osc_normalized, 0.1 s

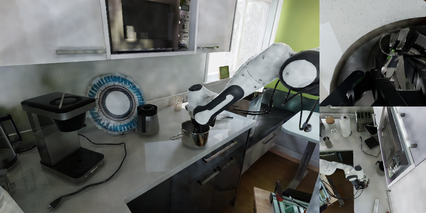R 487 -353 34, -5 -32 -95, 0 95 -32, 41. Camera 323 539 561, 40 -84 -36, -90 -43 0

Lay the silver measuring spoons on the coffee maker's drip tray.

[0.000, 0.000, 0.000, 0.000, 0.000, 0.000, 0.14]
